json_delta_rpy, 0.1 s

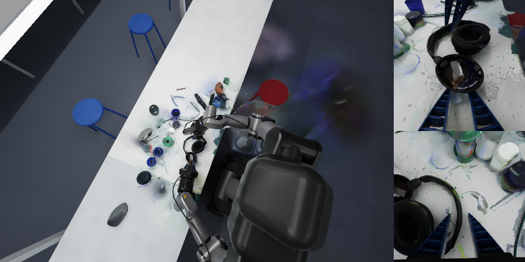R 384 -204 30, 28 36 -89, 70 -71 -6, 35. L 314 -24 16, 21 -77 -61, -97 -25 -1, 29. Camera 264 -15 1053, 10 -22 -97, -91 -41 0

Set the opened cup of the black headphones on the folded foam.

{"right": {"position": {"x": -1.3, "y": -0.8, "z": 4.1}, "grip": 0.36}, "left": {"position": {"x": -0.4, "y": -0.7, "z": -0.3}, "rotation": {"roll": 0.1, "pitch": 0.1, "yaw": 0.0}}}
